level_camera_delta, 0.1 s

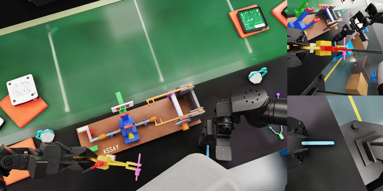R 239 1128 144, -3 97 -26, -100 0 9, 25. L -150 944 85, 85 52 3, -14 27 -95, 8. Camera 1142, 0 96 29, 100 0 0

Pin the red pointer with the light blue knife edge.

R500500500500500500475 L500500500500500500492
